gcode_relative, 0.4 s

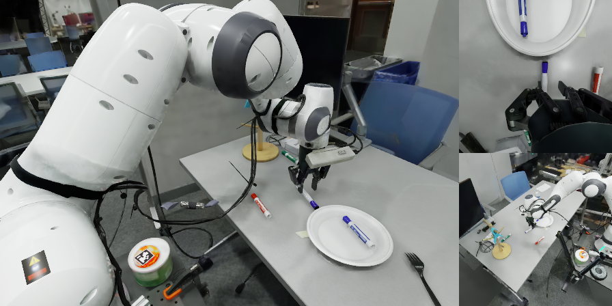R 653 161 54, -2 -1 -100, -96 29 2, 48. Camera 82 -313 622, 44 74 -51, 84 -54 -6

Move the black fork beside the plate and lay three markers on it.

G91 G1 X-0.3 Y0.3 Z-15.2 A-0.2 B-0.1 C0.6 S48.4
